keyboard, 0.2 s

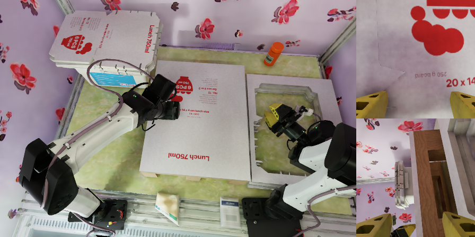R 332 689 346, -61 6 79, 1 100 -7, 46. L -54 671 345, 20 87 45, 98 -14 -15, 57. Camera 803, -1 91 41, 100 2 0

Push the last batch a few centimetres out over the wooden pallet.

R> x1 L> a22 r21 s1 j1
